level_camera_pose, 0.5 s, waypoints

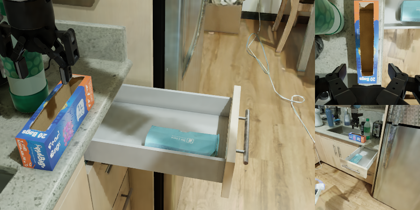R -210 353 561, 0 100 0, 97 0 -22, 78. Camera 511, 0 60 80, 100 0 0
R448588390500600500597500478078

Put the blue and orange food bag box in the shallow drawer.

R447613391502600500597499478078
